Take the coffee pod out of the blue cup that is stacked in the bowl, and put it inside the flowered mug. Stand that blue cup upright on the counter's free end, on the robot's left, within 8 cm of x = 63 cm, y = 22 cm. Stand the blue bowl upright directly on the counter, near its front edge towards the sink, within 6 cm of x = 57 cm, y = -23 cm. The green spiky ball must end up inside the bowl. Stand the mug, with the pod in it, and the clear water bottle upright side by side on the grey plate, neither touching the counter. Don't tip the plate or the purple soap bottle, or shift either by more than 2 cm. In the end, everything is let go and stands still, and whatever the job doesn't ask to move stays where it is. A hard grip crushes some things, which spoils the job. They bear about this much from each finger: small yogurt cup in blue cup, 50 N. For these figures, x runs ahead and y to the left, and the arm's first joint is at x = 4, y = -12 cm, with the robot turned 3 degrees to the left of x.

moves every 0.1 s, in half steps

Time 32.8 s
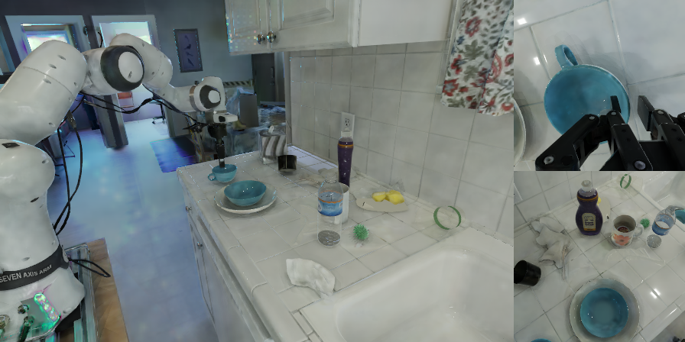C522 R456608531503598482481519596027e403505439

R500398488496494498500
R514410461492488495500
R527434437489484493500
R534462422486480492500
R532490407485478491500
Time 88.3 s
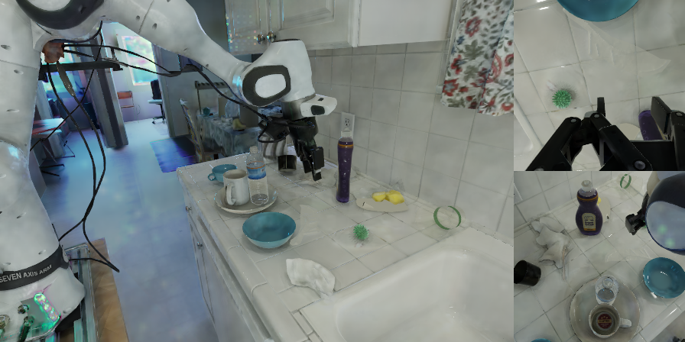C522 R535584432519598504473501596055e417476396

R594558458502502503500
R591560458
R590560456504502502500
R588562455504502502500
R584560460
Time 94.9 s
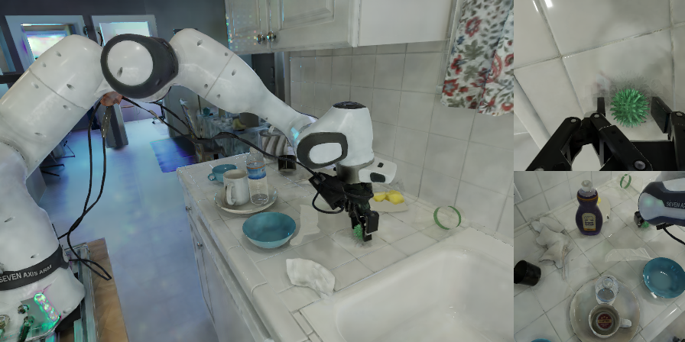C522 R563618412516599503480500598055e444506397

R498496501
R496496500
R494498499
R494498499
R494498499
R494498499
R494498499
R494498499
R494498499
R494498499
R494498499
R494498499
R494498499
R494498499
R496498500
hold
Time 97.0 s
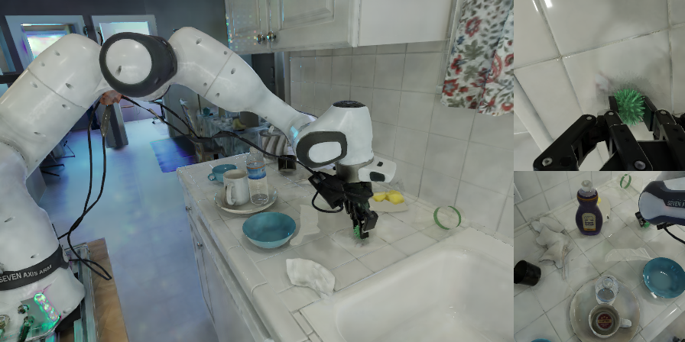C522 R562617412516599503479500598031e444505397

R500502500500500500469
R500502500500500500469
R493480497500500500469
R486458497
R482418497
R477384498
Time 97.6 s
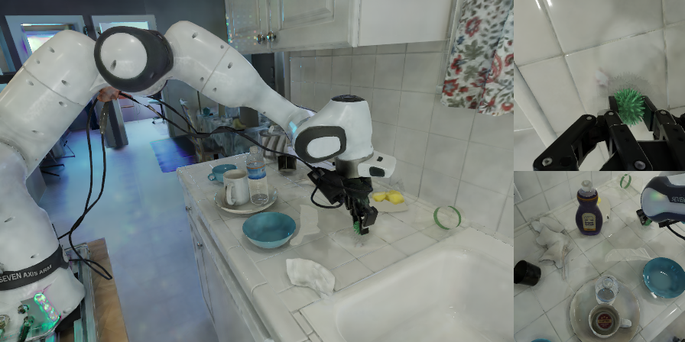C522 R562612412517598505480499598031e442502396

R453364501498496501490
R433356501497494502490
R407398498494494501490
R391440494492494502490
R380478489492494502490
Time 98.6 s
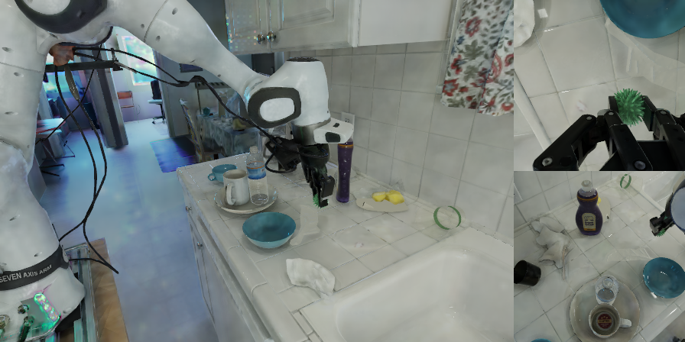C522 R534594415514599507474497596031e420477392

R423492486494498494490
R421490486494498494490
R412492486494498494490
R430492489496500493490
R426492491496500493490
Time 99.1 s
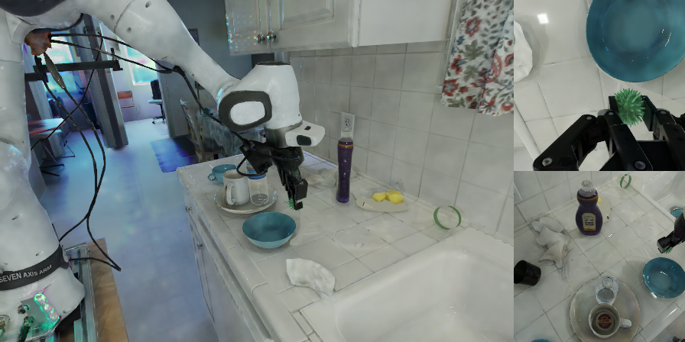C522 R518594415513599506470498595031e411470388

R425494492496500493490
R417496495496500493490
R436496495498500492490
R451518500499500494490
R465542505499500494490
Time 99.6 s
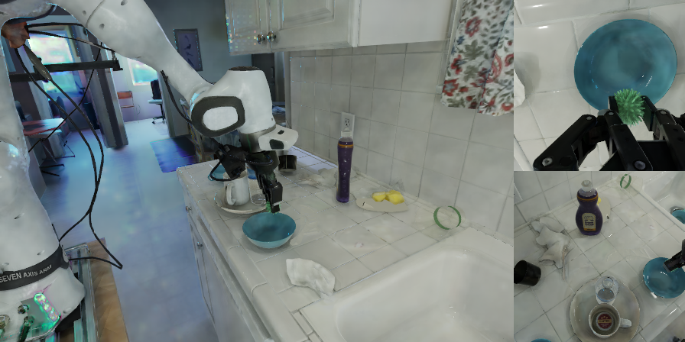C522 R504597415513599506467498594031e403466385

R476556507499500494490
R494564509499500494490
R509562511499502494490
R521556508499502494490
R529548505
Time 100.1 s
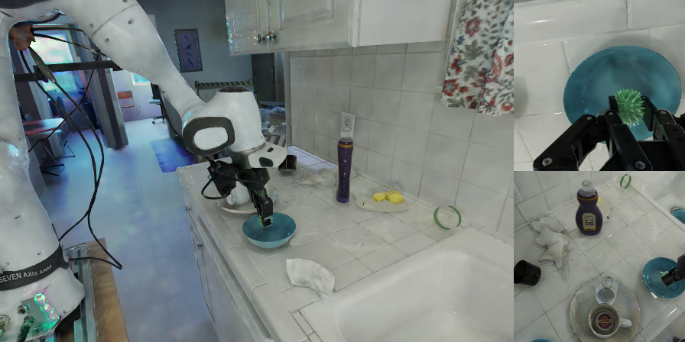C522 R499607416514599506467499594031e405467387

R529532505
R528526504
R528520504
R528520504
R527520502
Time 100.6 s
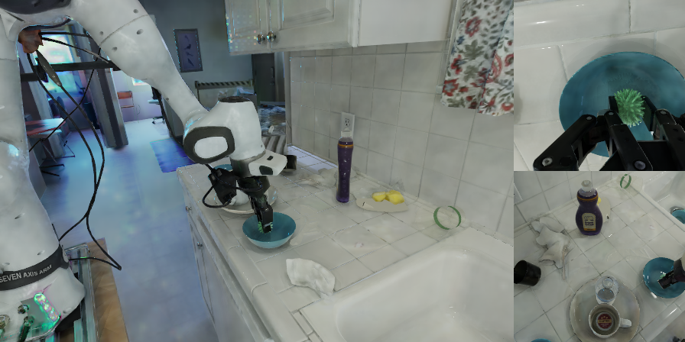C522 R499612416514599505466500594031e408469390

R527522502
R526522500
R526518500
R526514500
R528508499
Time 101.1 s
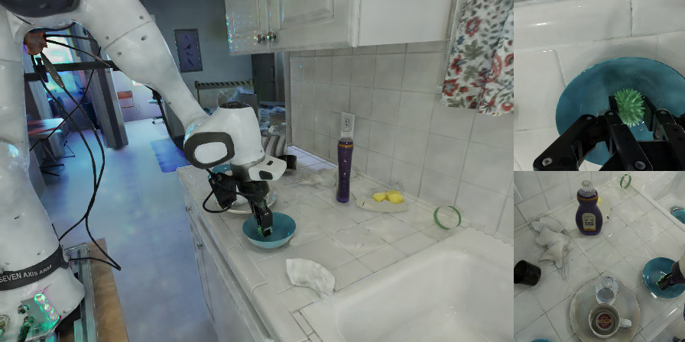C522 R498615416514599505466500594031e410470391

R529504501
R529502501
R529502501
R524502501
R520504502
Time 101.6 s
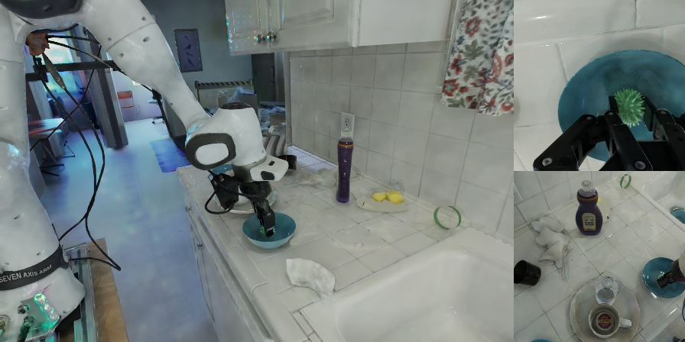C522 R501615416516599505467500594031e411471391

R513504502
R507502503
hold
hold
R497498499
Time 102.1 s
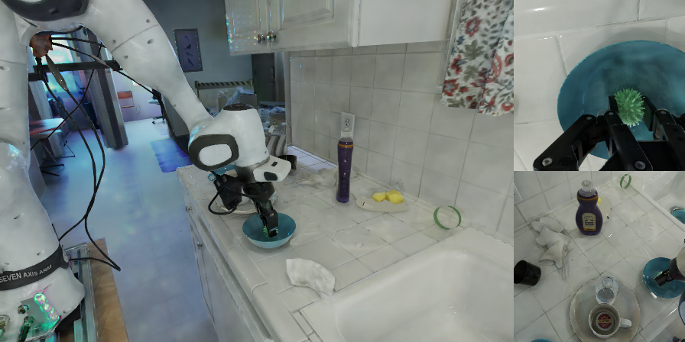C522 R502615416516599505467501594031e412472392

R497498499
R497498499
R497498499
R497498499
R497498499
R497498499
R497498499
R497498499
R497498499
R497498499
R497498499
R497498499
R497498499
R497498499501500502521
R497498499501500502521
R497498499501500502521
R497498499500500500514
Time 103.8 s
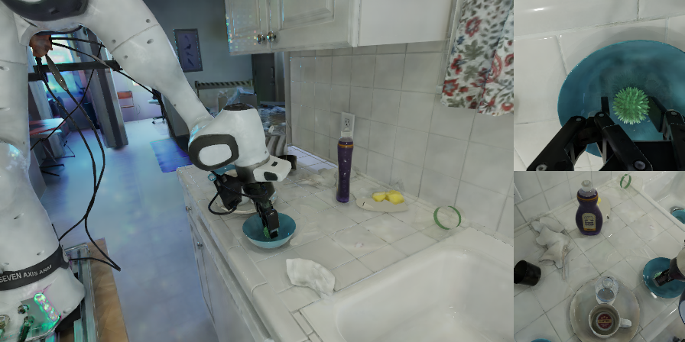C522 R502615416517598505467500595050e412472392

R497498499500500500505
hold
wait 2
R492486498
R486472497
R482444494
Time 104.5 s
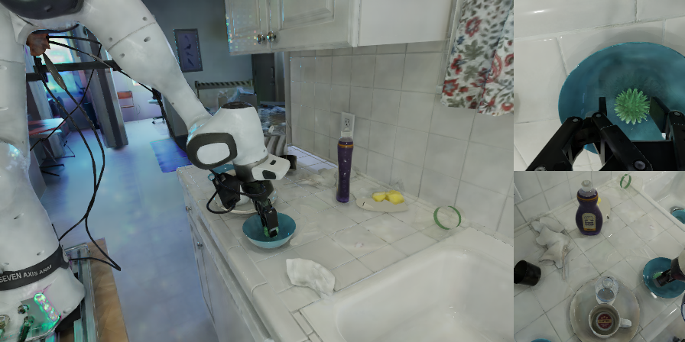C522 R501613416517598506467500595052e410470390

R479422492
R466402486
R451390481
R426394475
R407402471
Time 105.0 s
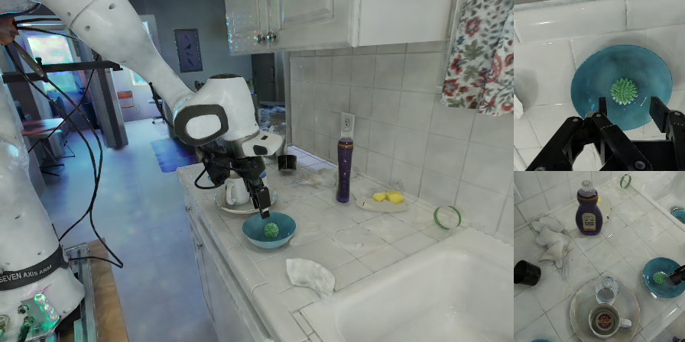C522 R496597414517598506466500594052e397464381

R423434477
R446462484
R470486490
R489500493
R498504497
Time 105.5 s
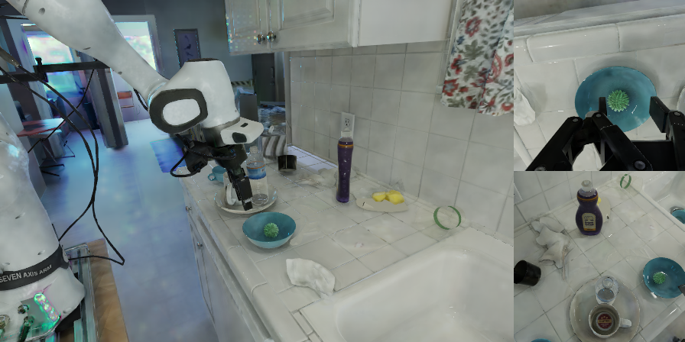C522 R487590411517598506467500594052e386461373

R506502501
R507500503
R508500502
R508500502
R510500501
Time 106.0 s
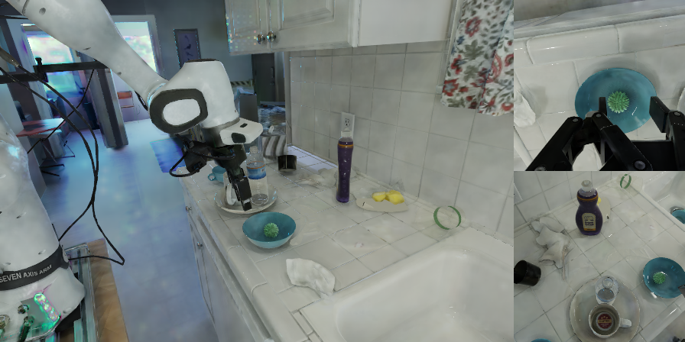C522 R487590411517598506468500595052e386461373

R507500500
R507502500
R504502500
hold
hold
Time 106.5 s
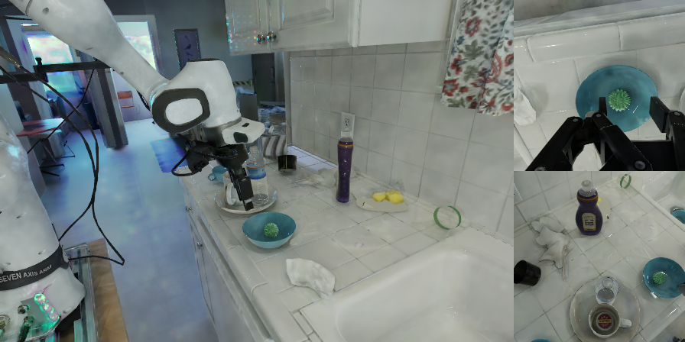C522 R488590411517598505468500595052e387461373

hold
hold
hold
hold
hold
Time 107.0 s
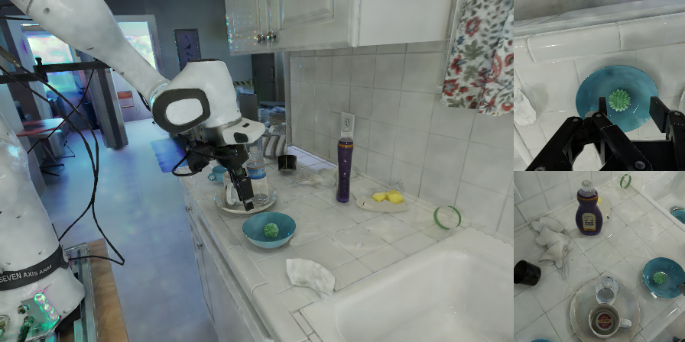C522 R488590411517598505468500595052e387461373

hold
hold
hold
hold
hold
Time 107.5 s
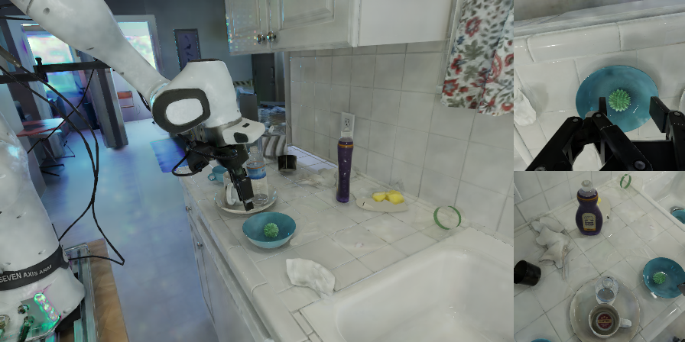C522 R488590411517598505468500595052e387461373

hold
hold
hold
hold
hold
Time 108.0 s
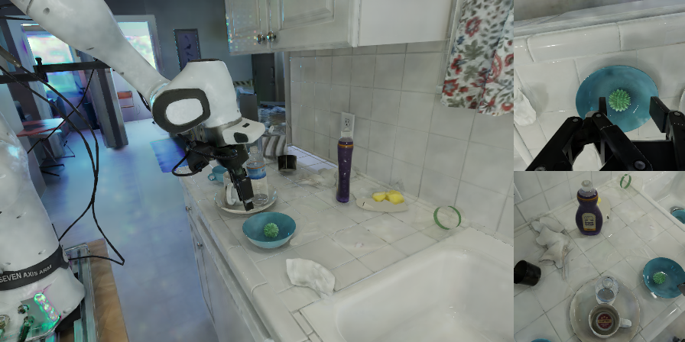C522 R488590411517598505468500595052e387461373

done
